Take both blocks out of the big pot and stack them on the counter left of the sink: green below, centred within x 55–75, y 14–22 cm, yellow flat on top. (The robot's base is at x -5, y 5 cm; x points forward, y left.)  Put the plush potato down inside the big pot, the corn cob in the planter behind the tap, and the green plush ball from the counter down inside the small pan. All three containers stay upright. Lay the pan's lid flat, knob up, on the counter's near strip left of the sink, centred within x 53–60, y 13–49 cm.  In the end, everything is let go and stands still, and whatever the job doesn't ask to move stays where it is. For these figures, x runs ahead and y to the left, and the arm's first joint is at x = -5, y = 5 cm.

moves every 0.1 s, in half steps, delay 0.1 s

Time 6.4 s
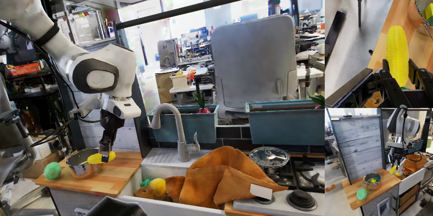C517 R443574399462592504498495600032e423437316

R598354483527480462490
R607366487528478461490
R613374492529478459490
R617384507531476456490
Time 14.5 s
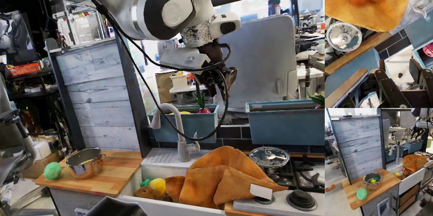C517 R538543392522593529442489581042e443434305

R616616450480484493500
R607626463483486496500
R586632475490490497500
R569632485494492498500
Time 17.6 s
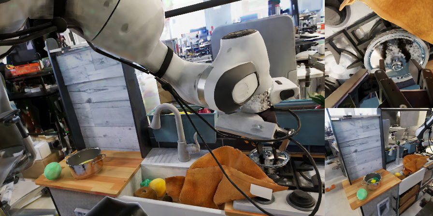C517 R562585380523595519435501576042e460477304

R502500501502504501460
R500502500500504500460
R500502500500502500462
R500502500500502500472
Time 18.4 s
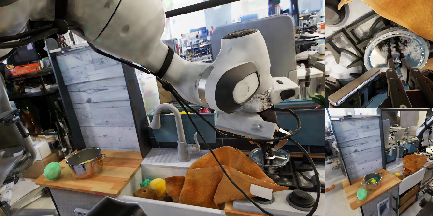C517 R563585381523595520436500577016e460477303

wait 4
R498474499
R497450498
R488406489
R477370481
R427362478497494500490
R381370475496486502490
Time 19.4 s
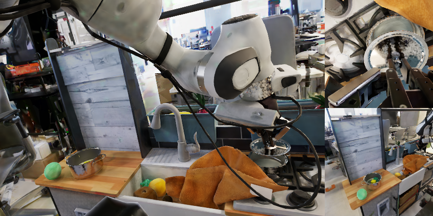C517 R564575381525595521437499577016e459468304

R330410478496478502490
R298446477495474504490
R282478476495472504490
R284490477494470501490
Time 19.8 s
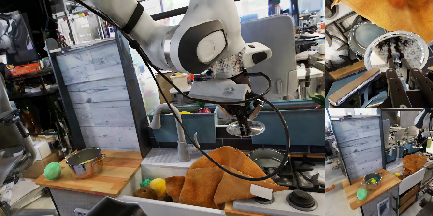C517 R545562385523595523430499571016e451446306

R293490484497470500490
R303486491497472500490
R314484501498474499490
R321484508500474497490
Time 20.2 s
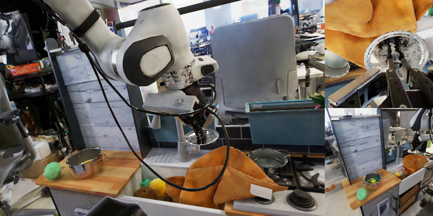C517 R515565388518595525421499561016e440434307

R325486516500474497490
R328490518500474497490
R332496519500474497490
R336502517500476497490
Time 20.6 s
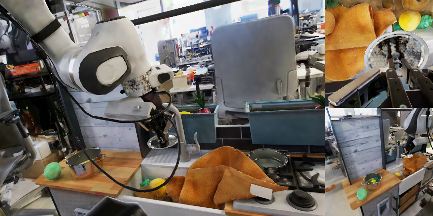C517 R487566395514595527414499550016e430429309

R339510513501474496490
R340516512501474496490
R345530508501474496490
R351542507501476496490
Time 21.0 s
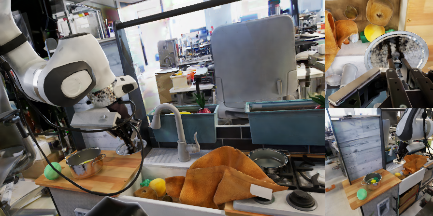C517 R461570400510595528407498537016e421429312

R376562503501478496490
R397580503501478496490
R437576502502484494490
R469566502502486494490
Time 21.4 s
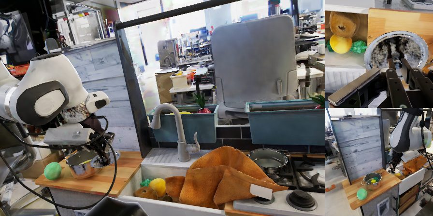C517 R438579401506596529403498526016e414432316

R494540508503492495490
R507516510503494495490
R514502512503496495490
R512494511503496495490
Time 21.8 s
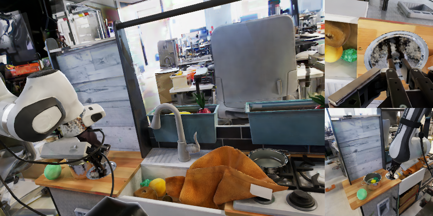C517 R434586400506596529403499523016e413437319

R511494508503496495490
R512496504502496497490
R512498501
R510500500
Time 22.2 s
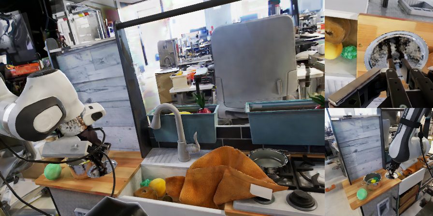C517 R435586402506595530403499522016e414437319

R506500499
hold
hold
hold
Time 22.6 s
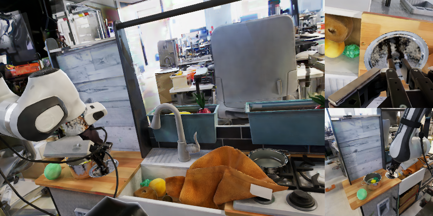C517 R436585402506595530402500521016e414438319

hold
R498524499
R498548499
R499558502
R499562504
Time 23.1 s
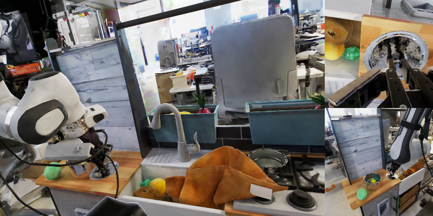C517 R436588401507595530402500521016e414439320

R501552508
R500542510
R501534513
R499530512
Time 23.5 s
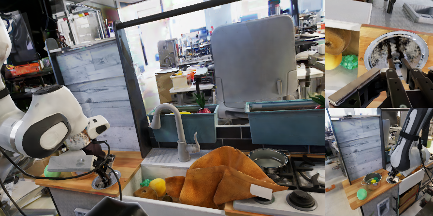C517 R436596400507595529402501521016e415446322

R500520510
R500512510
R500504507
R500502507
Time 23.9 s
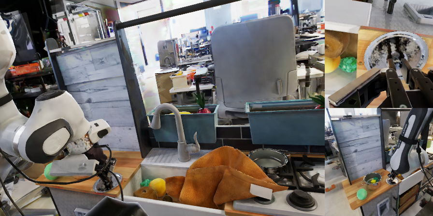C517 R436599401507595530402501521016e416449323

R499502504502500501520
R499502504502500501520
R499502504502500501520
R499502502500500500510
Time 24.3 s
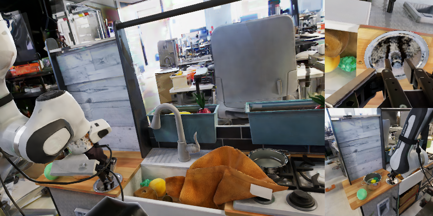C517 R436599401507595530402500521031e416449323

hold
hold
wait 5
R497476493
R498452489
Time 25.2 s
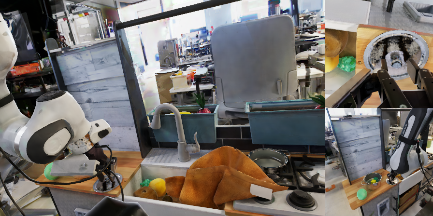C517 R436599402507595530402500521037e416449323

R490414483
R483378476499502502500
R441370483497514508540
R403374492496528517540
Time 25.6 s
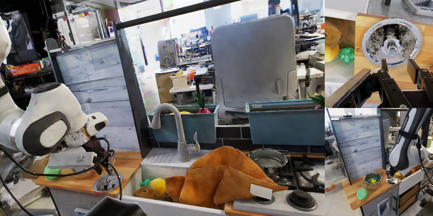C517 R435591404507594533402500521038e414444321

R367396504494538523540
R349414513495542524539
R347430519495544524529
R355438522495544524520
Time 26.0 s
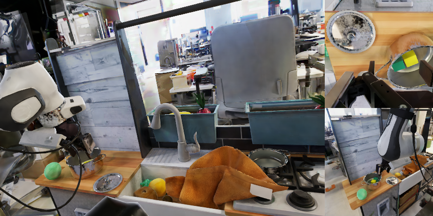C517 R415577409503595532407491534075e401433317

R360446531494546525510
R365450539494548525500
R376488540495542524500
R387524538496536519500
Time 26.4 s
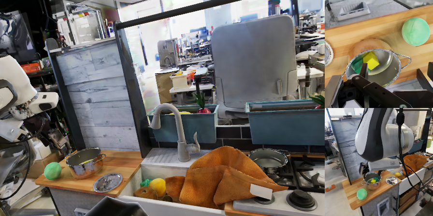C517 R392570415498595532417481552089e387432315

R420570529496526512500
R448606525495518507500
R476604520496512502500
R489588519498510503500
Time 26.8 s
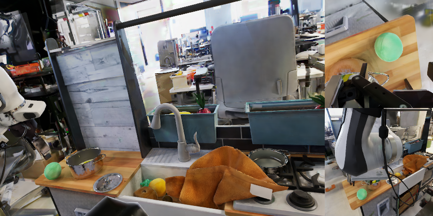C517 R377577418496595531423477560089e379438316

R495550518500508503500
R496522517502508504500
R495502514501508506500
R497496510501508506500
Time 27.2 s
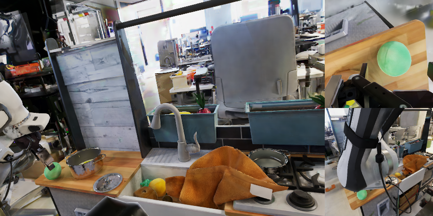C517 R377586419497595530423479560089e378446319

R498496506501508506500
R500498503501508506500
R500500500499508504500
R500500500500506503500
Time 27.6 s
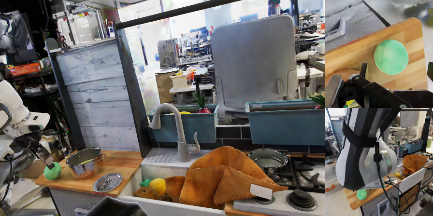C517 R376586420496595531424477561089e378447319

hold
hold
hold
hold
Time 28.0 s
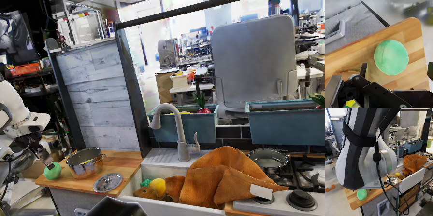C517 R376586420496595531426476563089e378447320

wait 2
R503518507
R505536513
R506550516
R505556521
R502552521
R499546522
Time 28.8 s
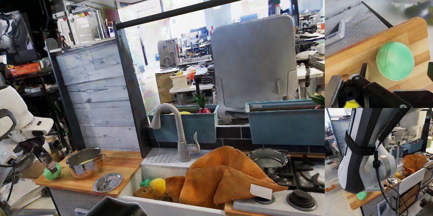C517 R377591421496595530426477564089e379452321

R497530518
R497518515
R496508512
R499504509
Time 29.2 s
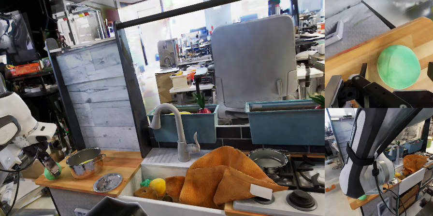C517 R377596423496595531426477563089e379456323

R498502506500500500460
R499502504500500500460
R500504503498498499460
R500504500498498499460
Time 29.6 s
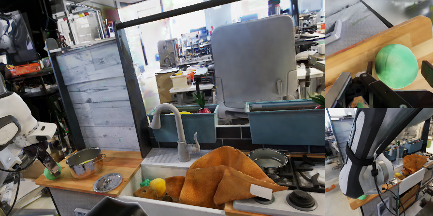C517 R377596424496595531427476563070e379457323

R500502500498498499460
R501502498498498499460
R501502498498498499460
R501502498498500499460
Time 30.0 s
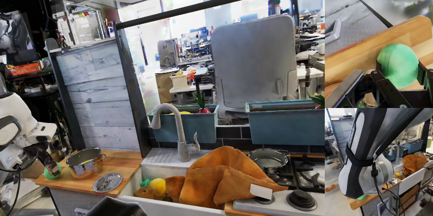C517 R377596424496595531426476563052e379457323

R501500498497500500460
hold
hold
hold
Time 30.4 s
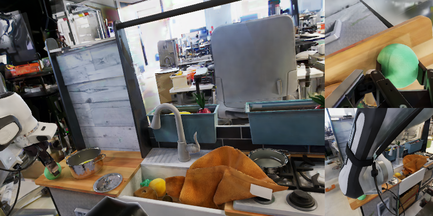C517 R377596424496595531426476563052e379458323

hold
R503474492
R502448487
R504406471
R505368452
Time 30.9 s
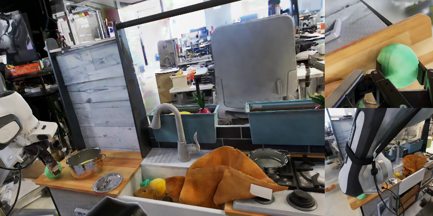C517 R377594425496595531426476563052e379455322

R525340430
R546328410497500498490
R592356401495500497490
R629390397493500495490
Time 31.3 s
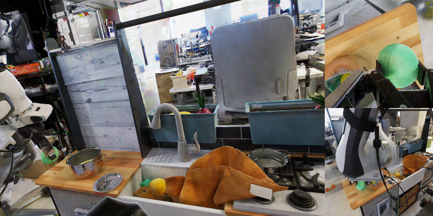C517 R382576422497594533427476564052e381441318

R657432403492500494490
R669458414493500493490
R671472425495498494490
R665476433496498492490
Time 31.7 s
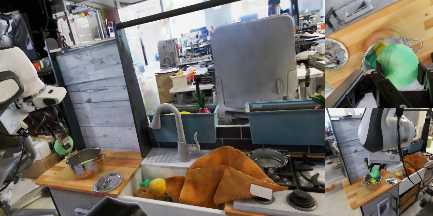C517 R406567413502595530429480568052e390428313

R660476439497498493490
R656474446499498494490
R656472449499498494490
R655472450499498494490
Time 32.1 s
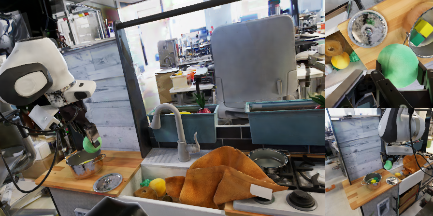C517 R435566406506596528430485570052e401426313

R653472449499498494490
R652472451499496494490
R651472452499496494490
R654470455499498494490
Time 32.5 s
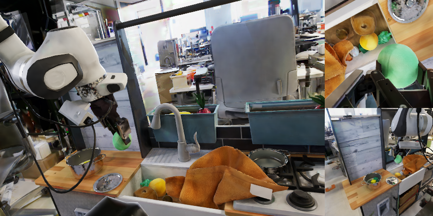C517 R461565399511596526431488572052e413425312

R654470455499498494490
R654472455500498493490
R654476455500498493490
R656480456500498493490
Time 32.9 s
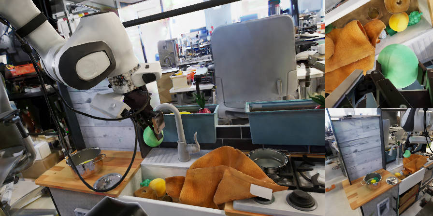C517 R487562391515596525433491574052e424425309

R658488460499498492490
R662494465499498492490
R666504473499498492490
R669512480499498492490
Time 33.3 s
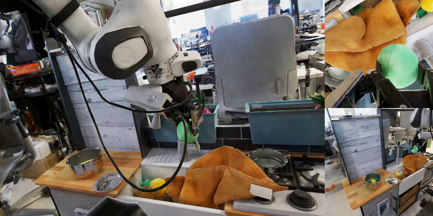C517 R513559382519595523435494576052e434428306

R673520487500498490490
R676528494500498490490
R667532503500498490490
R657534510499496492490
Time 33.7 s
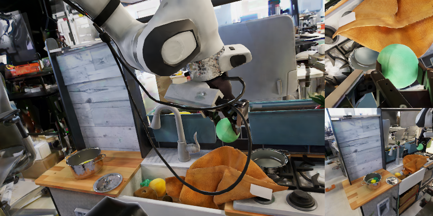C517 R538561376523595522437497578052e445437306

R625528517500496493490
R596522524502494494490
R558514526502494494490
R530506526502494494490
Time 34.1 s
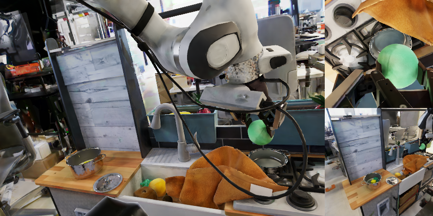C517 R556565375525595520438500578052e453449305

R513500524502494497490
R506496519502494497490
R504494515
R504492512
